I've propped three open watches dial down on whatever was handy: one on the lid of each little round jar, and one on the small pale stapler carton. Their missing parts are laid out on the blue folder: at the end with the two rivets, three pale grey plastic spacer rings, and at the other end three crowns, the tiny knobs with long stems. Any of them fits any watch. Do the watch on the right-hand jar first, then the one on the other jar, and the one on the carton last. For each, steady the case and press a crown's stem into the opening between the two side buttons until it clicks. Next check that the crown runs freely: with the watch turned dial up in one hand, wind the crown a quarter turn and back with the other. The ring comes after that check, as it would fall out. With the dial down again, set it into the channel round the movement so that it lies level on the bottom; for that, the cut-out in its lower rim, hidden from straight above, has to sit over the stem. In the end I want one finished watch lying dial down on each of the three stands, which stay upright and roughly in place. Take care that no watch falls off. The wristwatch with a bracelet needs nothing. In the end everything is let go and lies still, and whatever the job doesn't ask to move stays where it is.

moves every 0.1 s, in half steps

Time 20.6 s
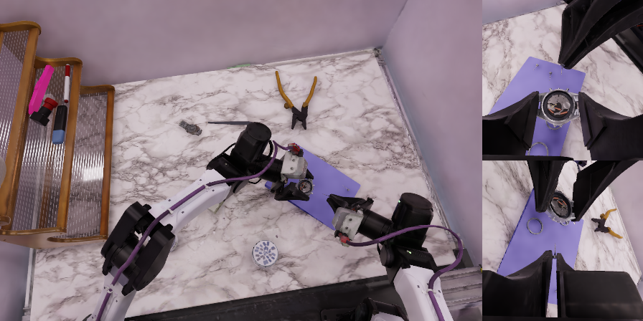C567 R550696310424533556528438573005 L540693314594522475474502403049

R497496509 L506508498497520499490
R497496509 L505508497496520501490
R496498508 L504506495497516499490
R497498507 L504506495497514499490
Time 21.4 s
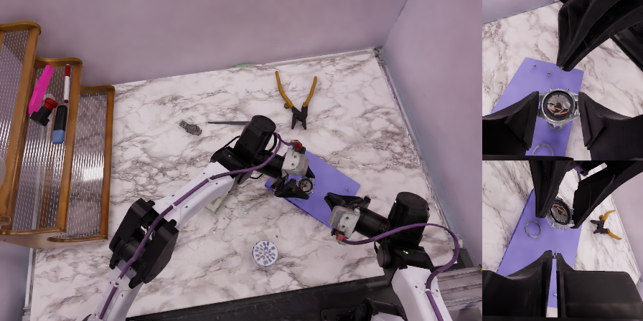C567 R549696311424533557528438573005 L540693315592522469468501405049

R502498503 L504502495499506498490
R502498503 L502500496
hold
hold
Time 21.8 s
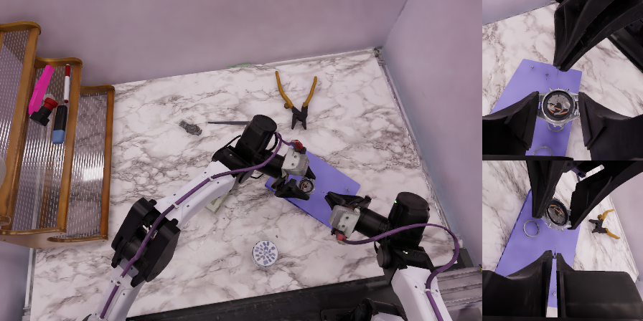C567 R549696311425532558528437572005 L540694314592522467466501406049

hold
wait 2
R498500501
R496498501
R492498503500498500496
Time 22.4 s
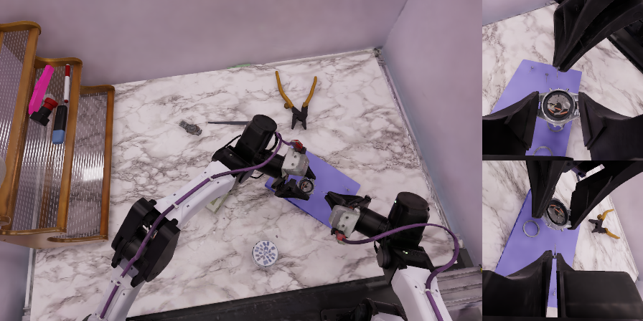C567 R549696311425532558528437572005 L540693314592522466465501406049

R492496503
R492496503
R493496505500496500496
R492494506
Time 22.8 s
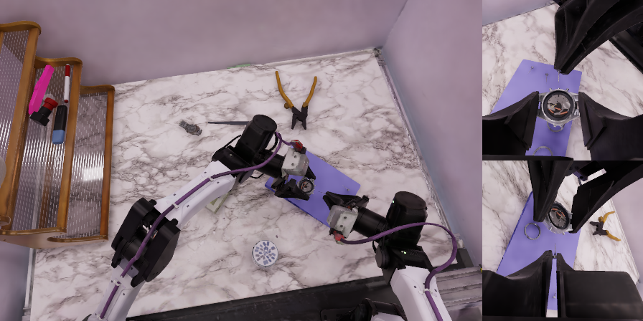C567 R548696311424532557528437573005 L540693314592522466465501406049

R492492506
R490488507
R492486510503496501496
R494486512
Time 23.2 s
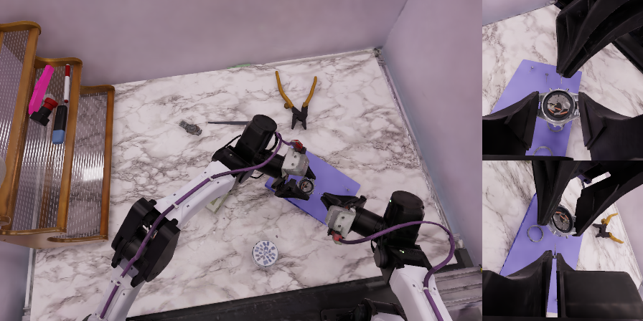C567 R546696311423533555527438574005 L540693314592522466465501406049

R494484512
R494482512
R496480512
R499482513
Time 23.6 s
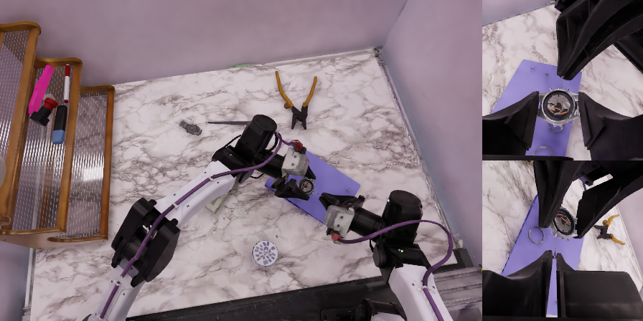C567 R545697311423533554526439575005 L540693314592522466465501406049

R501482512
R499482513
R501482512
R501482512
R501484512
